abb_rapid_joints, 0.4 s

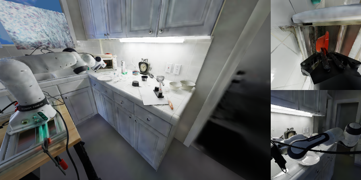R joints 8 83 58 -58 -22 179 47, 756 592 113, 47 79 -38, 19 33 92, 8. Camera 129 -763 409, 64 60 -47, 70 -72 3
MoveAbsJ [7.7,82.8,58.2,-57.6,-22.2,178.7,47.3], vmax, fine, tool0;
g_MoveTo 8.4;

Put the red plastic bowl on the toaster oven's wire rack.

MoveAbsJ [7.7,82.3,57.5,-57.9,-21.8,178.4,47.7], vmax, fine, tool0;
g_MoveTo 29.2;
